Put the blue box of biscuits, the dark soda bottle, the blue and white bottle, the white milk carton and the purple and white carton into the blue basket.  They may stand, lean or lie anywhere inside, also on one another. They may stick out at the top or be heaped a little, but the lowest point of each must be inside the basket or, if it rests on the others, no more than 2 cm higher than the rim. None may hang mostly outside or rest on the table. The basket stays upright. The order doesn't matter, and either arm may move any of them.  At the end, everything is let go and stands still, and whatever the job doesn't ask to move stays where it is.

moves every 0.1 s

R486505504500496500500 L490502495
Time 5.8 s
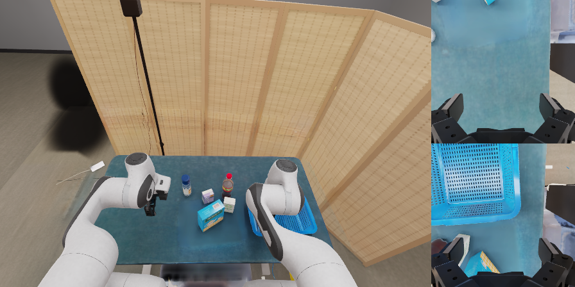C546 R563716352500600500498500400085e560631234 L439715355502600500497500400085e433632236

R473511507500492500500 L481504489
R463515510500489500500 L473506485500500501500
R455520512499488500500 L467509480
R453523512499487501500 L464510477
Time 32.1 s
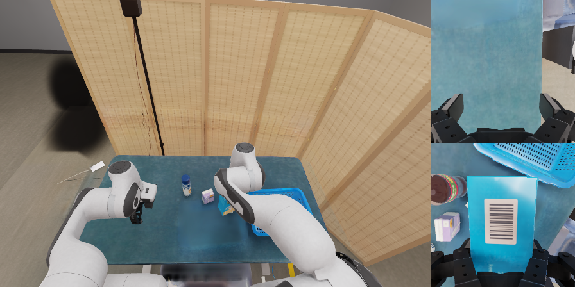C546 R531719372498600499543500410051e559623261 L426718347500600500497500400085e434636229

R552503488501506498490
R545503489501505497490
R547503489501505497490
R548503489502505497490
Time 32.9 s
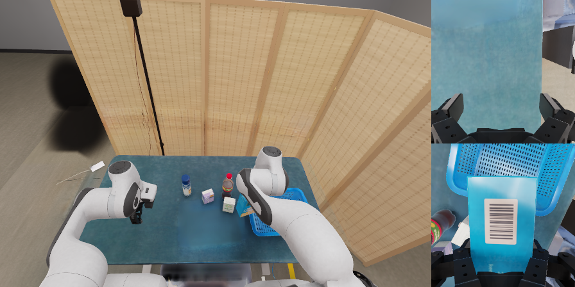C546 R553720370497600498533500406051e561624256 L426718347500600500497500400085e434636229

R551505490502505496490
R543504491502504497490
R544505491502505497490
R546505492502505497490
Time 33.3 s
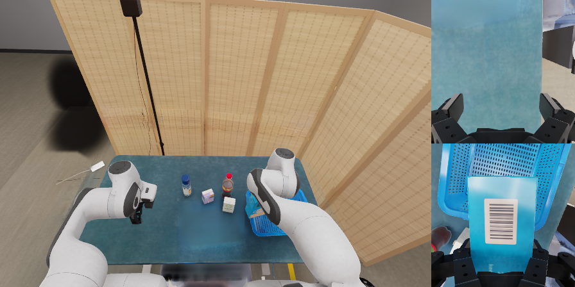C546 R567721368497600498527499404051e561624254 L426718347500600500497500400085e434636229

R550506492502506497490
R542506493502505497490
R543508494502505497490
R544511494502505496490
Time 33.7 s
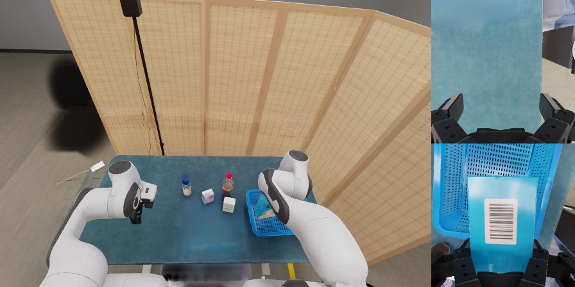C546 R579722367497600499521499402051e562624254 L426718347500600500497500400085e434636229

R549514495502505496490
R541513495501504496490
R542517496501504497490
R543519496501505497490
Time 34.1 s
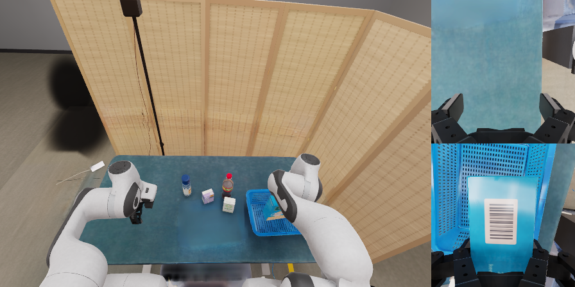C546 R591725366497600499516500401051e562624256 L426718347500600500497500400085e434636229

R548522497501505497490
R541519496500504497490
R539524497500504496490
R537528498500504496490
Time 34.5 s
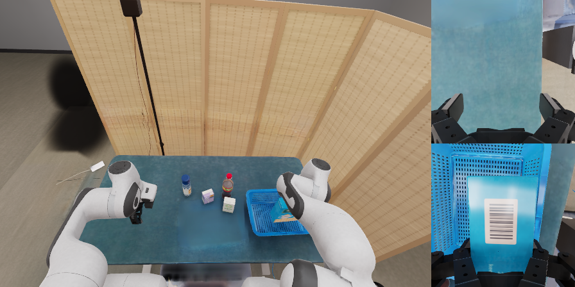C546 R600729364497600500511500401051e564624260 L426718347500600500497500400085e434636229

R539533499500504496490
R532529498500502497490
R524535497500501497490
R515539498500500497490
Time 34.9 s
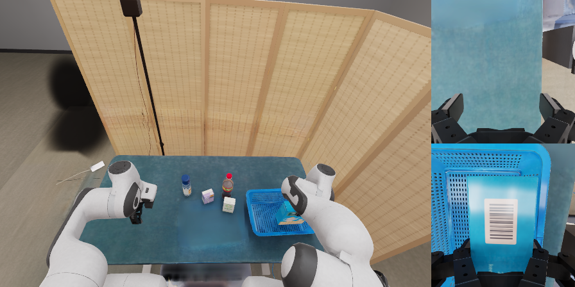C546 R610738364498600500508500400051e566623267 L426718347500600500497500400085e434636229

R510541499500500497490
R507540498
R505530498
R503525499
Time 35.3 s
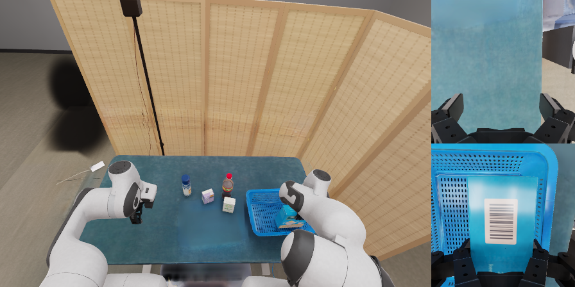C546 R611748364499600498508498400051e567623274 L426718347500600500497500400085e434636229

R502521500
R501519500
R500517499
R500516499
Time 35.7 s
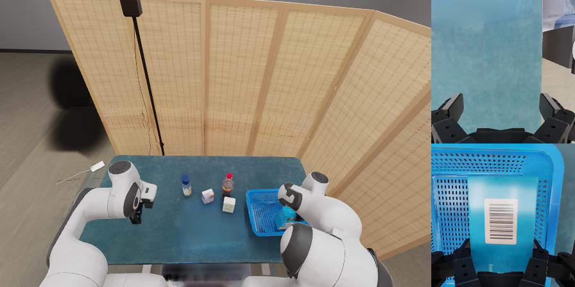C546 R612752364500600498508498400051e568624278 L426718347500600500497500400085e434636229

R500514499
R500513499
R499513499
R499513499
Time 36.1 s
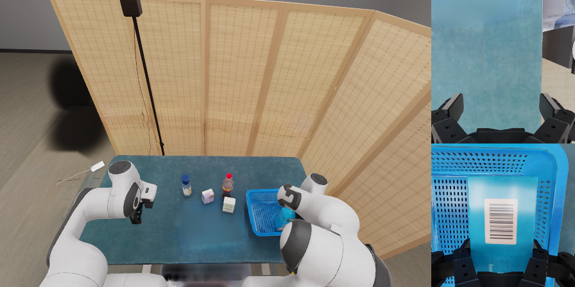C546 R612756364500600498508498400051e568624280 L426718347500600500497500400085e434636229

R499510499
R499507499
R499505499
R499504499
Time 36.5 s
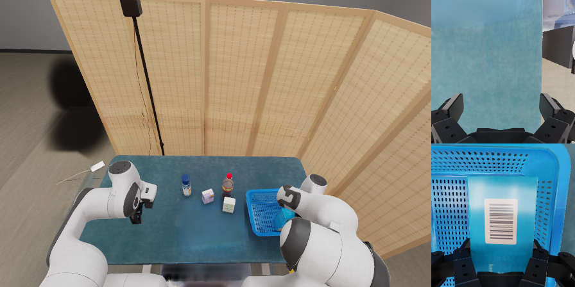C546 R612757364500600498508498400051e569624281 L426718347500600500497500400085e434636229

R499503499
R498503498
R497502499
R497501500
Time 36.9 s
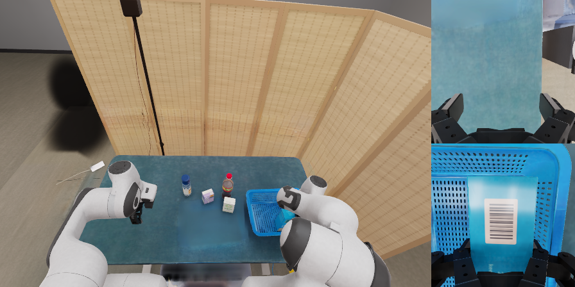C546 R613758364500600499508499400051e569624281 L426718347500600500497500400085e434636229

R497500500
R497500500
R497500500
R497500500
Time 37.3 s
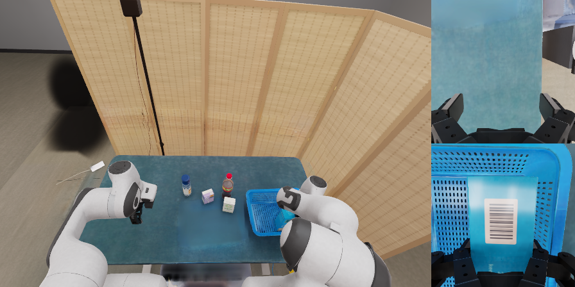C546 R612758364500600500508500400051e569624281 L426718347500600500497500400085e434636229

R498500499
hold
hold
hold
R499500499500501500534
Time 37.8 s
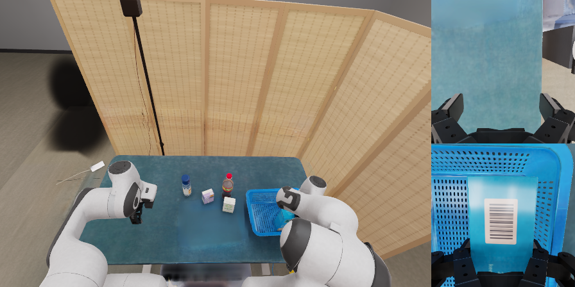C546 R612758364500600500508500400051e569624281 L426718347500600500497500400085e434636229

R500500499500501500534
R500500499500501500534
R501499500500501500527
R502499501500501500518
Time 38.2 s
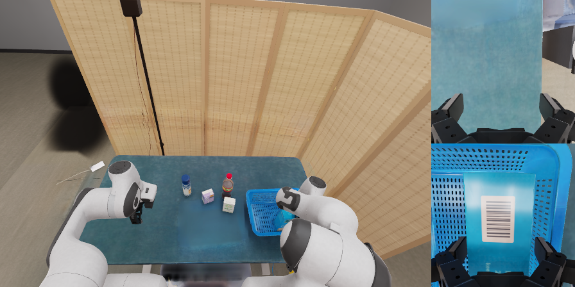C546 R611758364500600500508500400080e569624281 L426718347500600500497500400085e434636229

R502499501500501500509
R502499501
R502499501
R502499501
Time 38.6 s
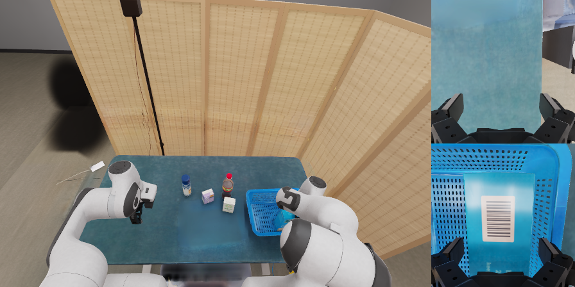C546 R612758364500600500507500400085e569624281 L426718347500600500497500400085e434636229

R502499501
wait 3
R502485500
R502471500
R497450501
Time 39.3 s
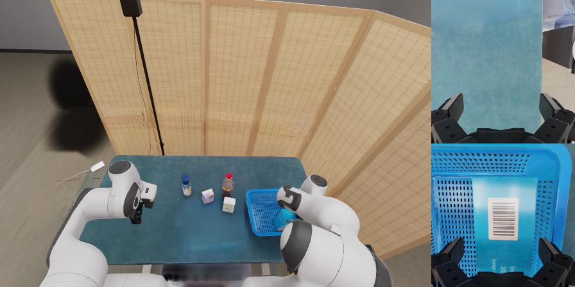C546 R612754365499600501507501400085e568624278 L426718347500600500497500400085e434636229

R492434501
R480440505499498499500
R470452509499498498500
R463467511498497498500
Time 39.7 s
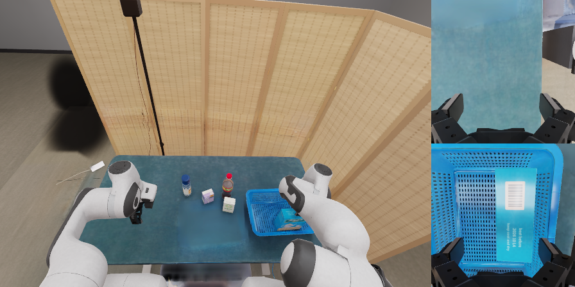C546 R607737369498600503507503400085e566623268 L426718347500600500497500400085e434636229

R459480513496497498500
R458486515496498498500
R459489517496498498500
R471492511497499499500
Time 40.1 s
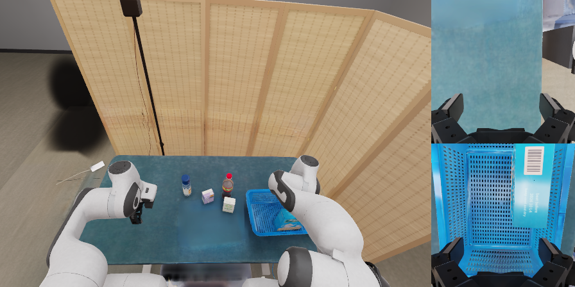C546 R594732374500600503509503400085e564623267 L426718347500600500497500400085e434636229

R470492512497499499500
R468492514497499500500
R461491517497499500500
R469494514497499500500
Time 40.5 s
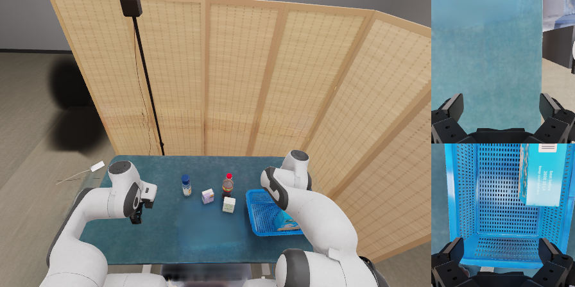C546 R585729379500600503510503401085e563623268 L426718347500600500497500400085e434636229

R467495515496499500500
R466495517496499500500
R461494520496499500500
R469496516496499500500
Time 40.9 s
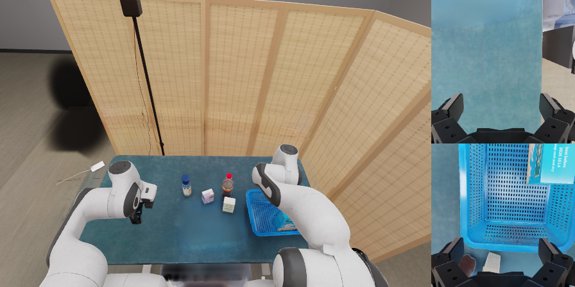C546 R575727384500600503511503401085e562623270 L426718347500600500497500400085e434636229

R467495517496499500500
R466495518497499500500
R461493520497499500500
R469495515497500500500
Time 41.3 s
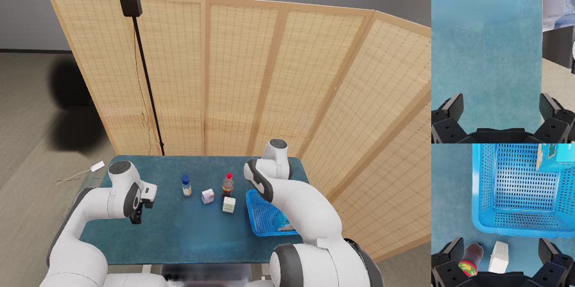C546 R565724389500600503512503401085e561623274 L426718347500600500497500400085e434636229

R467495516496500500500
R466495518496500500500
R461494521496499500500
R469496517496499500500
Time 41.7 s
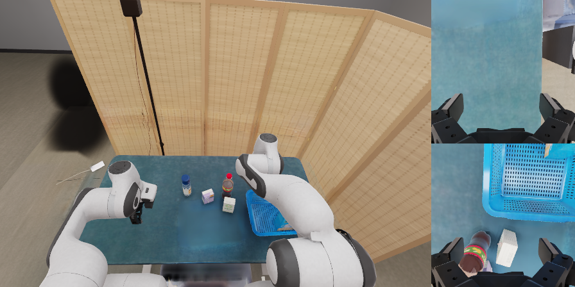C546 R556722393500600503512503401085e560623277 L426718347500600500497500400085e434636229

R467496517496499500500
R465496518497499500500
R460494521497499500500
R468496516497499500500
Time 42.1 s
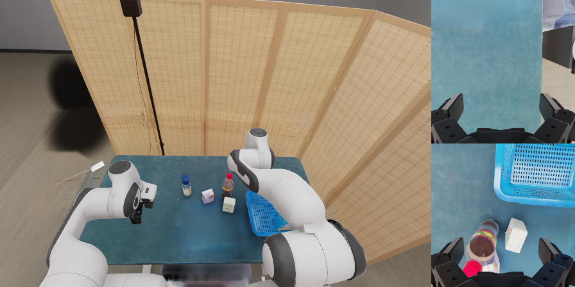C546 R547720398500600503513503401085e558624282 L426718347500600500497500400085e434636229

R466499518496499499500
R465502519496500499500
R463504521496500499500
R469504518497500499500
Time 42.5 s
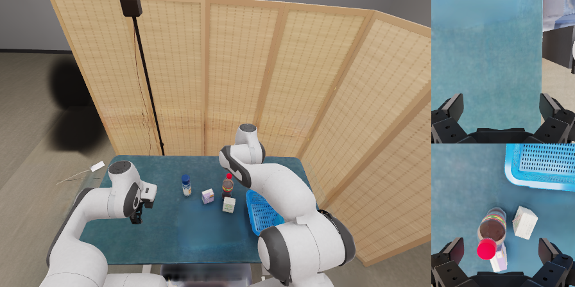C546 R535719404499600503514503401085e556625288 L426718347500600500497500400085e434636229

R477512514497499499500
R485517510497499499500
R489520507497500499500
R491519507
